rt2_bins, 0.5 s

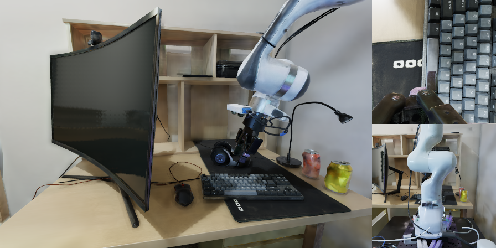R 502 117 153, 7 34 -94, 99 -15 2, 59. Camera 20 398 367, 97 -16 -18, -17 -99 1

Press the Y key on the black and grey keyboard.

0 128 128 127 128 128 127 0
